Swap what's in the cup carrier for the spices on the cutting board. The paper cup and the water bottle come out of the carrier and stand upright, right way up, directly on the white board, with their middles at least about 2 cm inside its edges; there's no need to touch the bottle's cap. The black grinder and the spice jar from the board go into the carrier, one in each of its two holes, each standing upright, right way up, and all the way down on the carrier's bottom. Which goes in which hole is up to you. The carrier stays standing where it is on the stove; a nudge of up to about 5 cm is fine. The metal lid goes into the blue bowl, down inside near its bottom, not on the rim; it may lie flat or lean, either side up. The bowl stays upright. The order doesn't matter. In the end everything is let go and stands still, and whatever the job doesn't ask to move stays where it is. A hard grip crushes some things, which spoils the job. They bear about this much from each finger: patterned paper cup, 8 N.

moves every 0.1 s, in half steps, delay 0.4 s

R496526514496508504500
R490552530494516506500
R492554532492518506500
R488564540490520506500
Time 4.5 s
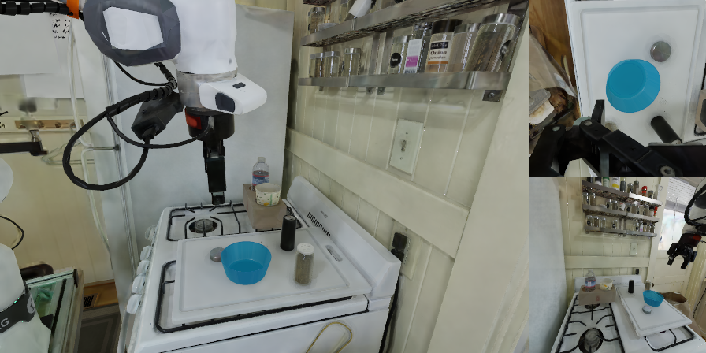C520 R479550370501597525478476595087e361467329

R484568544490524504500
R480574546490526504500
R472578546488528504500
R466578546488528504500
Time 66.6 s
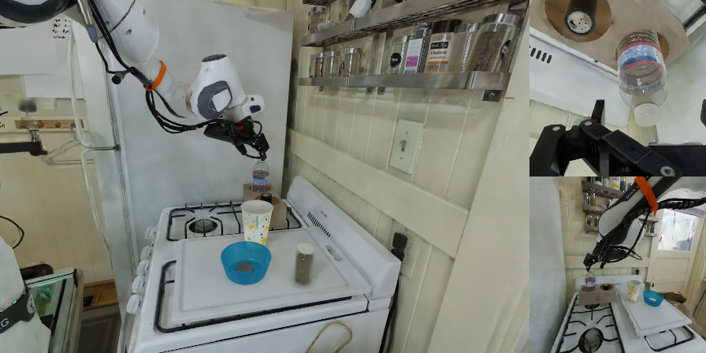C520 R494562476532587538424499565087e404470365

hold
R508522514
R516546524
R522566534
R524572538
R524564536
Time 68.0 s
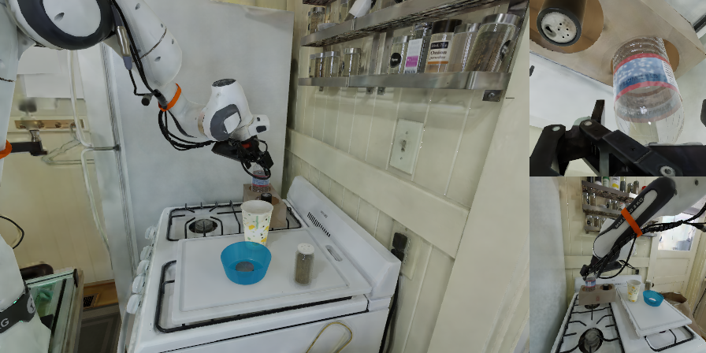C520 R498578483530587539424497565087e414477373

R510510506498500496460
R508506502498498496460
R506500500498498496460
R504498498496498496460
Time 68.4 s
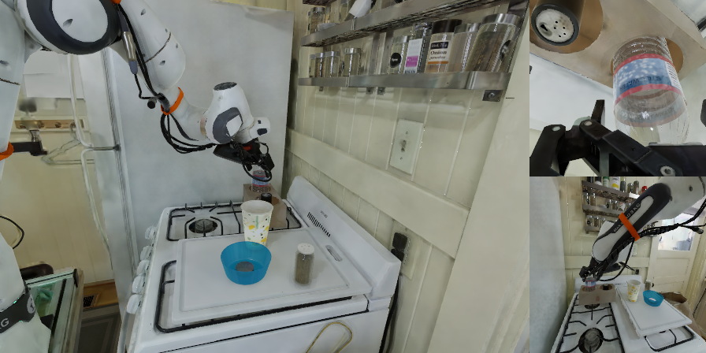C520 R499580484531587539424498565087e415478375

R504498496496498496460
R502498496496498496460
R502498496496498496460
R502498496496498496460
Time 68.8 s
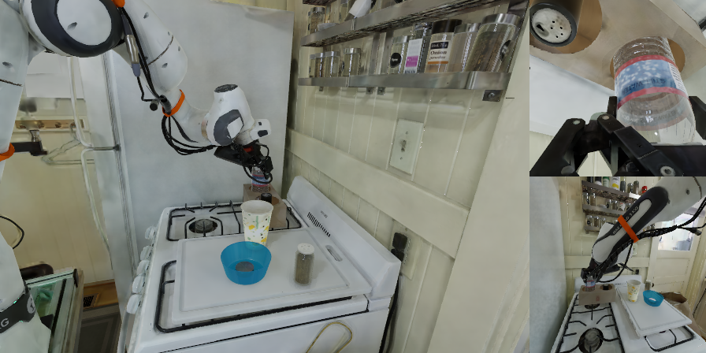C520 R499581485531587539424498565064e416479375

R502498496
R502498496
R502498496
R502498496
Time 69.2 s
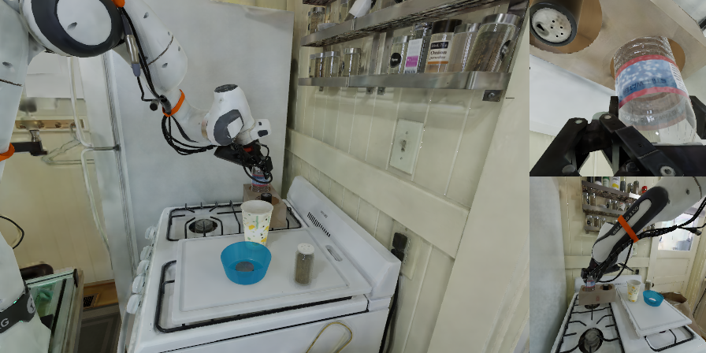C520 R499581485531587539424498565063e416479375

R502498494
R502498494
R502498494
R502498494
R500498494
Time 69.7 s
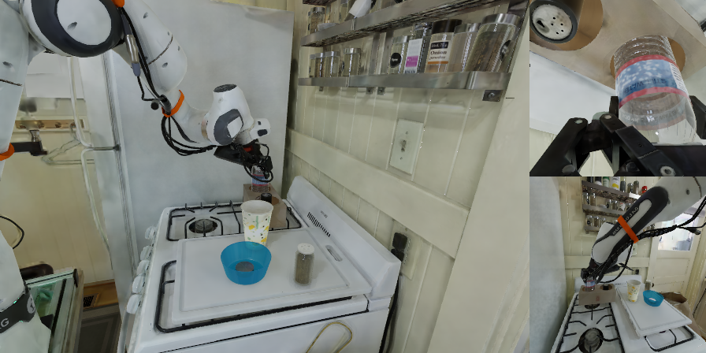C520 R499581485531587539423499564063e416479376

R498498496
R496498498
R496498498
R496498498
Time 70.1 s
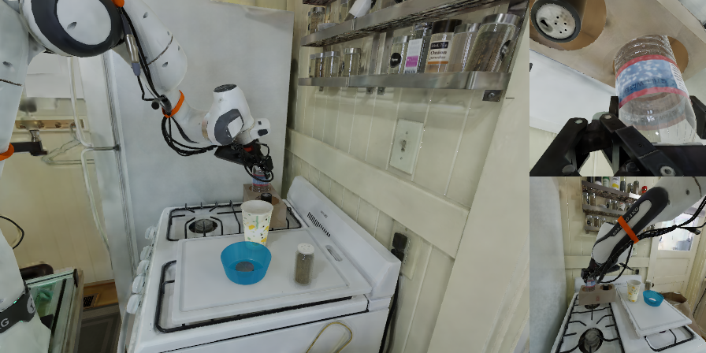C520 R500581485532587538423500564063e416479376

R496498498
R496498498
R496498498
hold
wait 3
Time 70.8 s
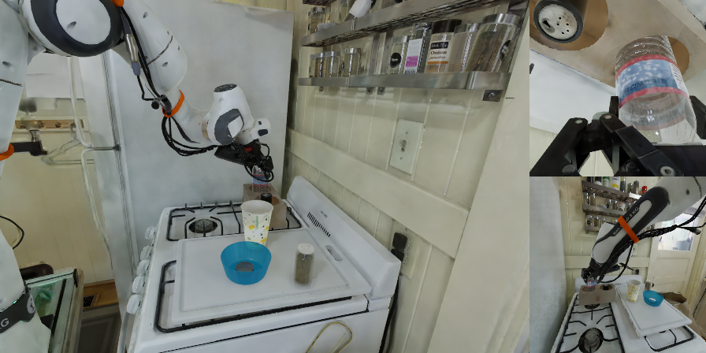C520 R500581484532587538423500564063e416479376

hold
R496486508
R496474514
R496442512
R498410510
R500382506
R502364502
R518368476504506502490
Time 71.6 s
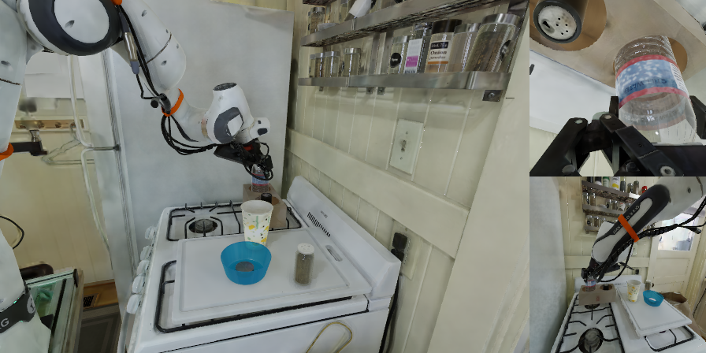C520 R499580484532587537423500564063e415478375

R536378452504508502490
R550416434502508500490
R557448426502508500490
R557472428502508500490
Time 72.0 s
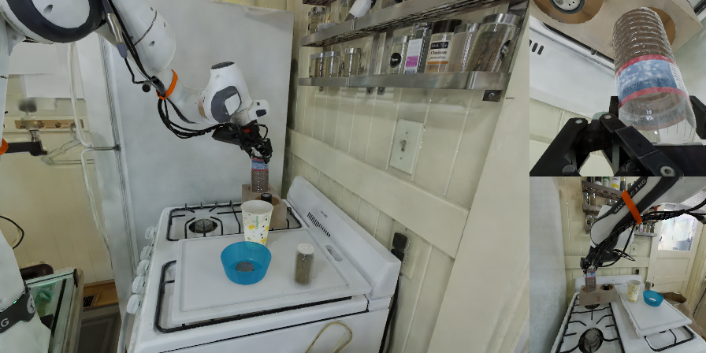C520 R498564484533587536424501565063e410474371

R542490448
R540498446502506502490
R540500442504506502490
R545500432504508500490
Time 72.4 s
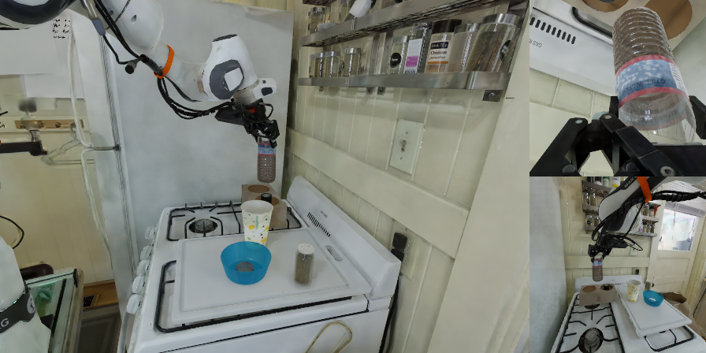C520 R505550473536587534429501571063e405470365

R538498444504506500490
R538504442504506498490
R538508440504506498490
R543514432504508498490
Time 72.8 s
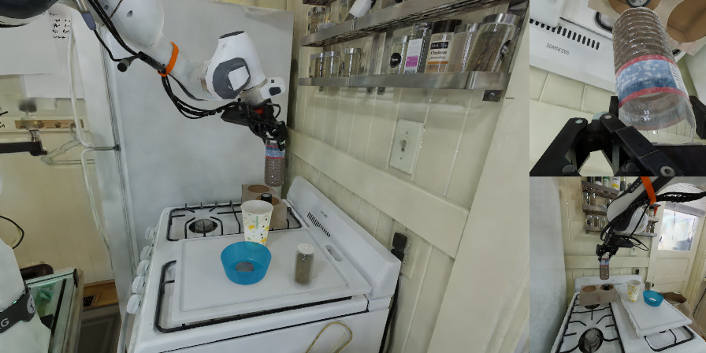C520 R511550464537587532434501575063e405469362

R538510448506504496490
R540516446506504496490
R538522444506506494490
R542528436506508494490
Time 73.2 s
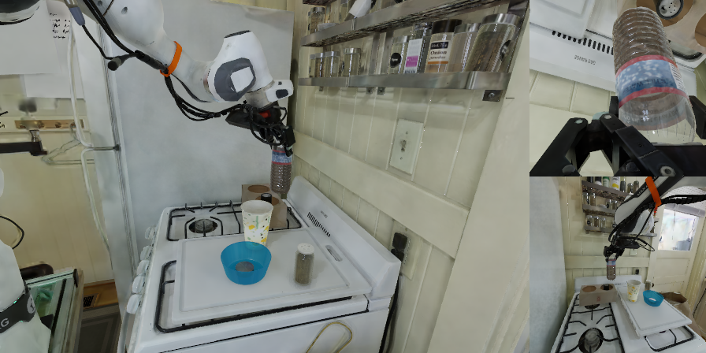C520 R516551453538588528439501579063e404468360

R536520450506504494490
R536526450506506494490
R536532448506506494490
R538540442506506494490
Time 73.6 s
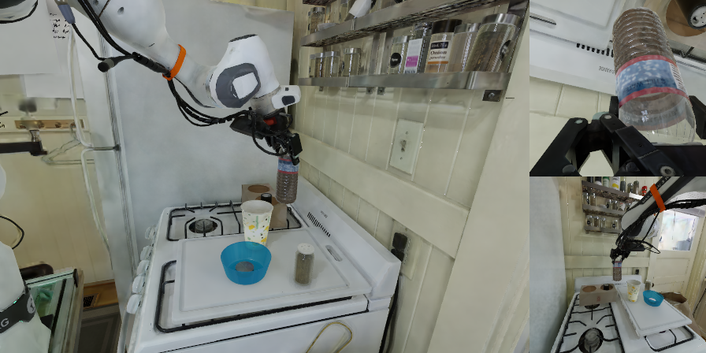C520 R521555443539588526444501583063e404468358

R534532456506504494490
R532540468506502494490
R530544480506500494490
R528550488506500494490
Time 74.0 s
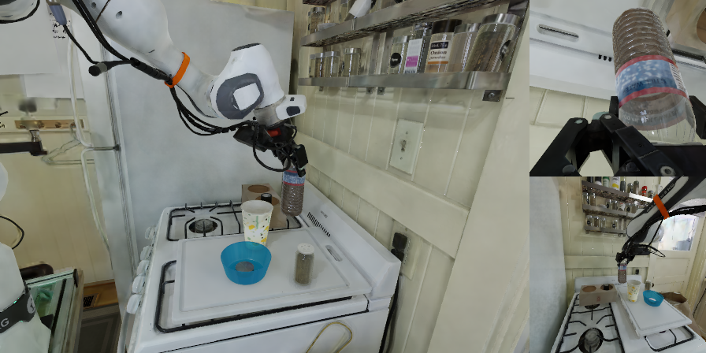C520 R524561433540588523448501586063e405468357

R530548490506500494490
R532542494506498494490
R530528498506498494490
R528522504506498492490
